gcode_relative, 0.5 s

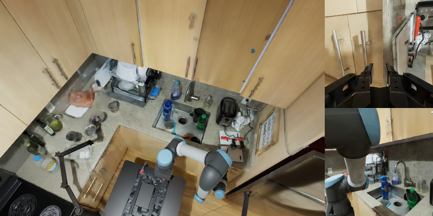R 139 -518 167, 85 -19 -49, 49 -7 87, 23. Camera -444 -110 1876, 52 15 -84, 28 -96 0

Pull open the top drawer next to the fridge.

G91 G1 X13.9 Y-3.1 Z-19.5 A0.4 B-1.3 C1.4 S23.1
